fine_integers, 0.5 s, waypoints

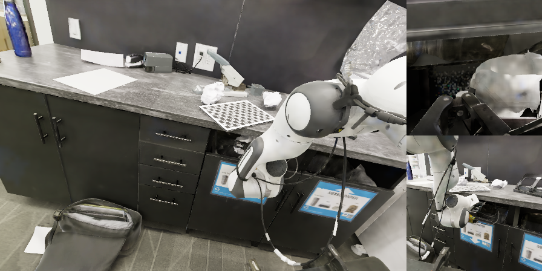R 748 -64 -134, 90 -16 -41, 22 97 10, 60. Camera 35 370 368, 81 -25 -53, -18 -97 19
74825,-6426,-13438,2867,19756,-424,6046

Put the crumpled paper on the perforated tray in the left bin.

75625,-6572,-13691,2933,19341,-305,8801
